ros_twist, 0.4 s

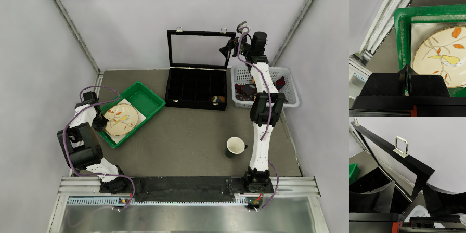R 672 -235 256, 78 61 -14, 62 -79 0, 76. L 279 436 71, 14 33 -93, 72 -68 -13, 0. Camera -147 12 958, 49 3 -87, 0 -100 -4

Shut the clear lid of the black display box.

right_twist: {linear: {x: -0.135, y: 0.006, z: 0.036}, angular: {x: -0.67, y: -0.41, z: 0.43}}
right_gripper: {position: 0.061}
left_twist: {linear: {x: -0.007, y: 0.001, z: -0.057}, angular: {x: -0.04, y: -0.03, z: 0.04}}
left_gripper: {position: 0.000}
